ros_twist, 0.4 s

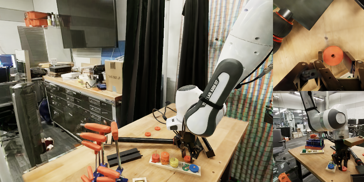R 392 -139 14, -3 -15 -99, -99 15 1, 37. Camera 132 450 497, 68 -68 -26, -71 -71 -1

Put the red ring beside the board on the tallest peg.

twist: {linear: {x: -0.002, y: -0.002, z: 0.041}, angular: {x: 0.00, y: 0.00, z: 0.00}}
gripper: {position: 0.000}
